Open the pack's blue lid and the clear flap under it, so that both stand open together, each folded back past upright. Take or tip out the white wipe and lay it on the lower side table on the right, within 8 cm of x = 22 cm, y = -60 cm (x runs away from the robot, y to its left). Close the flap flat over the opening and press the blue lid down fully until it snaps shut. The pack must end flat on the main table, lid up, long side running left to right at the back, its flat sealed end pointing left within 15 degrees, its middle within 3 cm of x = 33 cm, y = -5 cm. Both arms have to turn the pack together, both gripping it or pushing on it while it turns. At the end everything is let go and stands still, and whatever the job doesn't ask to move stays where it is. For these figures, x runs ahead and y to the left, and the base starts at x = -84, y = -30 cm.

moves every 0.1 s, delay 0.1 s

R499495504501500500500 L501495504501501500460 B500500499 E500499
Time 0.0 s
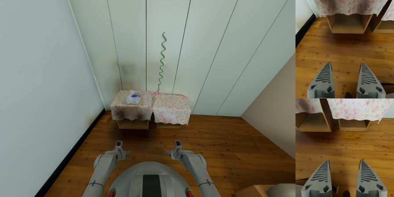C533 R561718348498587550600501502119e554613229 L446719347497586551600502501119e438613229 E500533

R498489507503499500500 L502489508502502499460
R495477515506498500500 L504477515505505499460
R493469519507497500500 L505468520507507499460
R492457527510497500500 L508457527509508498460
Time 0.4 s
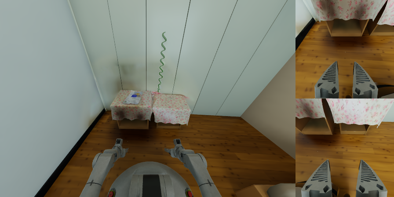C533 R559709354496583556600501505119e554613228 L447710353501583556600501496042e435612228 E500533

R491451531512496500500 L509449532511510497460
R489445533513495500500 L509444534512511497473
R489443533514495500500 L507442534512511498493
R487440528515495500500 L508438529513512498500
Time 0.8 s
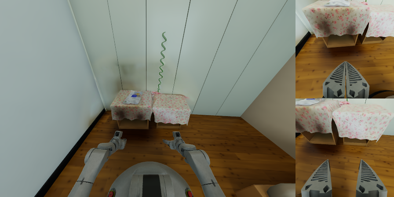C533 R554688367492572569599501511119e556613225 L451689366514573567598499481000e426609228 E500533

R485439522515495500500 L508433526514513498500
R481438511510495500490 L507433513509515498500
R479438503505494500490 L506433504504516499500
R478441493503494500486 L504435494502515500500
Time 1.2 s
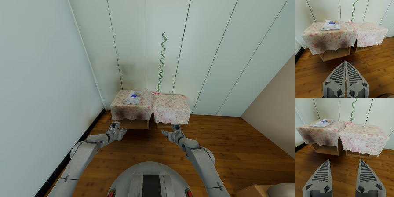C533 R546663372485561578598500518108e558612222 L454662372530563571592499462000e415604229 E500533

R478442488504494500491 L504436487502514500500
R480453486503495500490 L504448485501512501500
R485463486502496500495 L503459486500511501500
R490475490 L502472491500508500500
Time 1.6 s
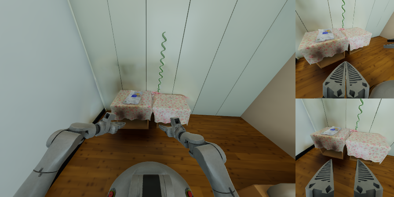C533 R538643368479557579597500525092e559612221 L456640367543562566584499446000e404597231 E500533

R493484493501498500500 L501481495501505500500
R498493497 L502491497
R500498499 L502497498
L503500499
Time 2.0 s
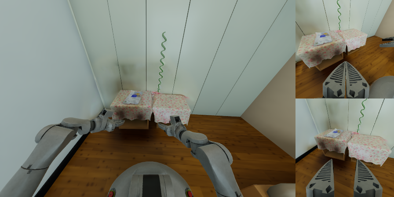C533 R536638366478556580596500527092e560612221 L455635366545561565582500443000e401594232 E500533

L503500499
L502500499
L502500499
L502500499
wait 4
B505502499
B509504499
B514506500
B518508500
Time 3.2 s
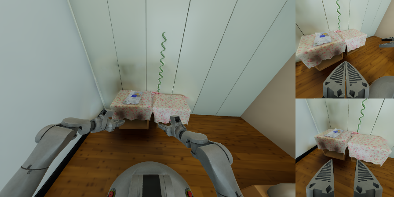C533 R536638366478557579596500527092e560612221 L456635366545561565582500443000e400594232 E500533

B520509500
B521509500
B521509500
B521509500
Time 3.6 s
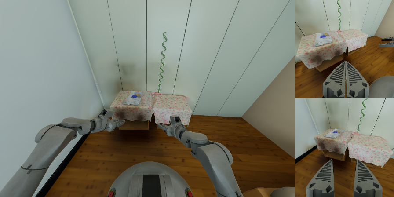C533 R536635366479557580597500526092e557608221 L455632367546561564581500442000e398590233 E500533

B521509500
B521509500
B521510500
B521510500
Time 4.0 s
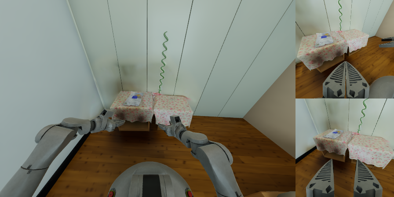C533 R533633367478557580596500526092e555607222 L452630367546561564582500442000e396589233 E500533

B520510500
B520509500
B520509500
B521509500
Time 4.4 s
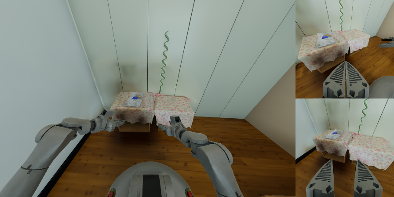C533 R536635370478557579596500527092e559608225 L456631370546561565582500443000e400590236 E500533

B521509500
B521510500
B521510500
B521510500
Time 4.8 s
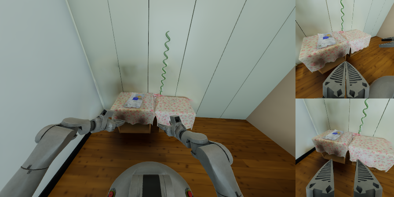C533 R536635366478557580596500527092e559609221 L455632366546561565582500442000e399591233 E500533

B521509500
B521509500
B521509500
B521509500
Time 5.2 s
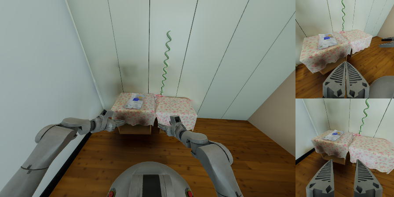C533 R534633363478557579596500527092e558607218 L454630362545561565582500443000e399589228 E500533

B521509500
B521510500
B521510500
B521510500
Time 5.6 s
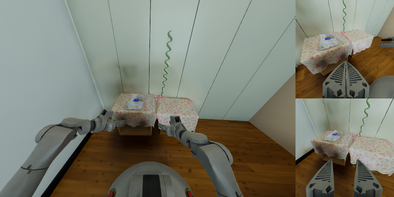C533 R532637364478557579596500527092e556611220 L451634364545561565582500443000e397593230 E500533

B521509500
B521509500
B521509500
B521509500
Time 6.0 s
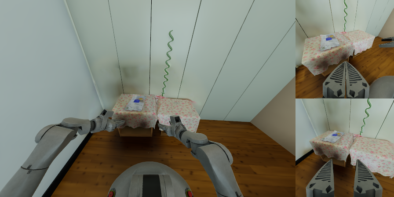C533 R539637363478557579596500527092e564611218 L459634362545561565582500443000e404593228 E500533

B521510500
B520510500
B520510500
B521509500
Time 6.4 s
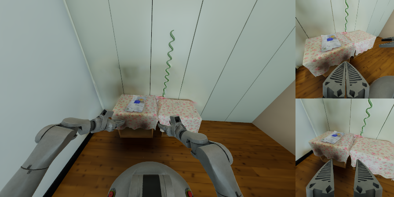C533 R534636367478557579596500527092e558610223 L454633367545561565582500443000e398591233 E500533

B521509500
B521509500
B521509500
B521509500
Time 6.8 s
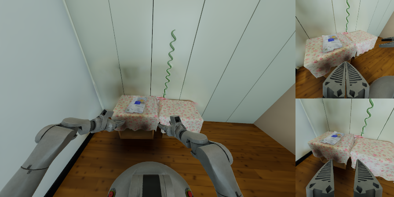C532 R534633369478557579596500527092e557606224 L454629368546561565582500442000e398588234 E500533

B521510500
B521510500
B521510500
B521509500
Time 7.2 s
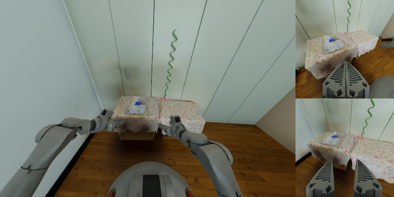C533 R535630369478557579596500527092e559604224 L455627368545561565582500443000e400586234 E500533

B521509500
B521509500
B521509500
B521510500
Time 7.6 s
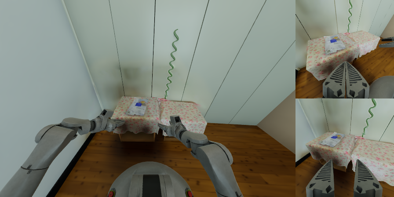C533 R533636367478557580596500526092e556610222 L453633367546561564582500442000e396592233 E500533

B520510500
B520510500
B520509500
B521509500
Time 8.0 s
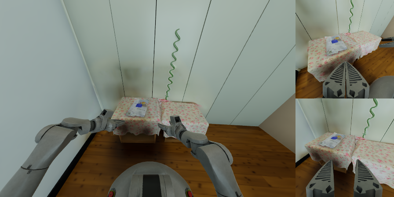C533 R535632365478557579596500527092e558606220 L454629365545561565582500443000e399587231 E500533

B521509500
B521509500
B521509500
B521510500
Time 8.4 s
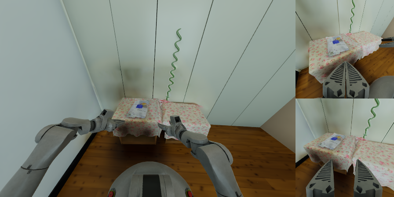C533 R531639367477557579596500528092e556613222 L450636365545561565583500444000e396594231 E500533

B521510500
B521510500
B521509500
B521509500
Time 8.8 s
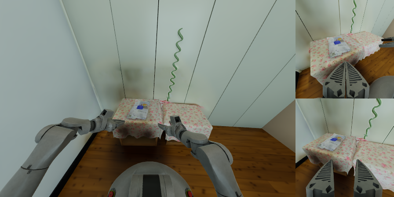C533 R534635367480557580597500525092e554609221 L454632368547561564581500441000e395591235 E500533

B521509500
B521509500
B521510500
B521510500
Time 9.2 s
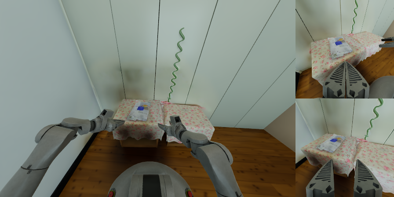C533 R535633367478557579596500527092e558607222 L454630367546561565582500443000e399589233 E500533

B521510499
B521509500
B521509500
B520509500
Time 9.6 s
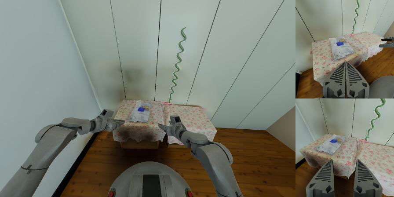C533 R535634368478557579596500527092e560608223 L455631367545561565582500443000e400590233 E500533

B520509500
B520509500
B521510500
B521510500
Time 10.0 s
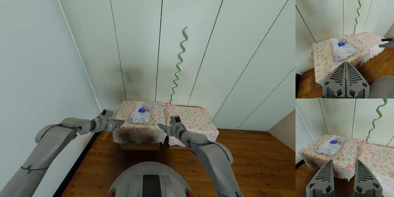C532 R534635366478557579596500527092e558609222 L454632366545561565582500443000e399591232 E500533

B521510500
B521510500
B521509500
B521509500
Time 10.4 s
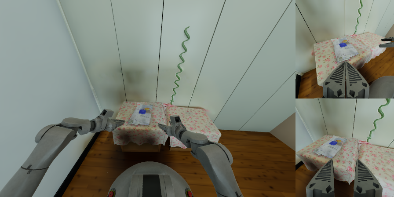C533 R538634366478557579596500527092e562607221 L458630365545561565582500443000e403589231 E500533

B521509500
B521509500
B521509500
B521509500
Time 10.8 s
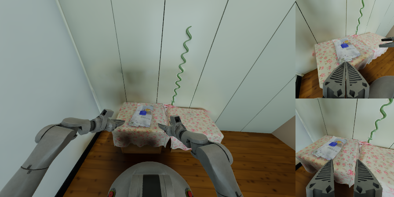C532 R536633368478557579596500527092e560606223 L456630367545561565582500443000e400588233 E500533

B521510500
B521510500
B521510500
B521509500
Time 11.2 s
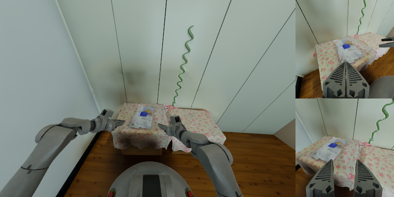C533 R535634365478557580596500527092e558608220 L454631365546561565582500442000e398590231 E500533

B521509500
B521509500
B520509500
B520510500
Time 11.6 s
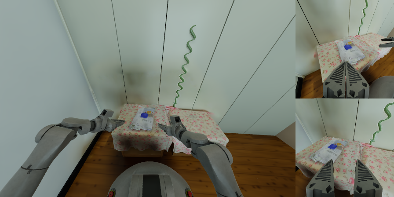C533 R536637366478557579596500527092e560611221 L456634365545561565582500443000e400593231 E500533

B520510500
B521510500
B521509500
B521509500
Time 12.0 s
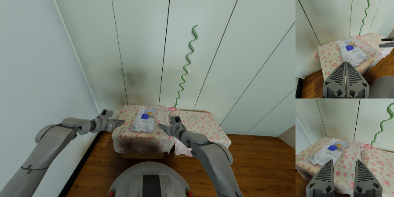C532 R534629368477557579596500528092e559603224 L454626367545561565583500444000e400585232 E500533

B521509500
B521509500
B521509500
B521510500
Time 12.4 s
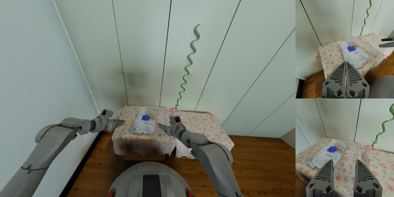C534 R534635365478557580596500527092e557609220 L454632365546561564582500442000e398591231 E500533

B521510500
B521510500
B521510500
B521509500
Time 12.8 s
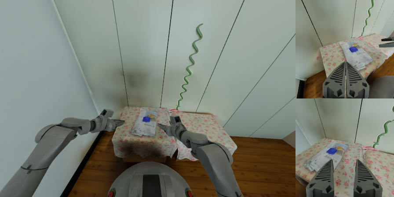C532 R535636370477557579596500528092e561609225 L455632368545561565583500444000e401591234 E500533

B521509500
B521509500
B521509500
B516507500
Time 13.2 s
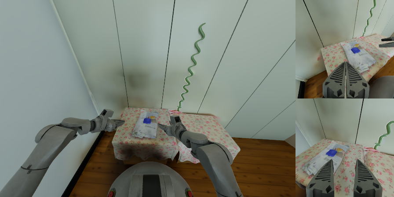C533 R537635364478557579596500527092e561609218 L457632363545561565582500443000e402591229 E500533

B511506500
B507504500
B504503500
hold
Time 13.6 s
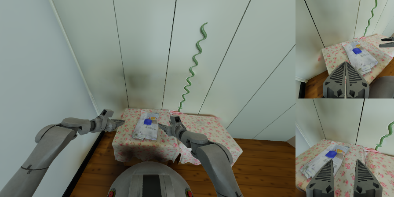C533 R535635365478557580596500526092e557608220 L455631365546561564582500442000e398590232 E500533

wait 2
R493503502499503500500 L504504503500503501500
R487505504498505500500 L509507506499506501500
R474509509497508500500 L515512514499513502500
R465511513497511500500 L521516520500518502500
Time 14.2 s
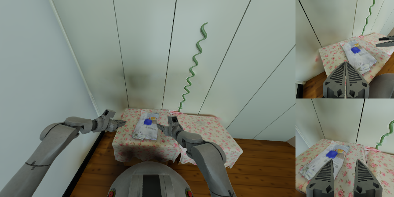C533 R530637366485559579598499520092e548606222 L460636366552563558575499434000e396587239 E500533

R454513516496514501500 L523518526500522503500
R451513518496516501500 L525520530500524503500
R450511517497514501500 L518515534501521504500
R454510516497513501500 L514509534502518503500
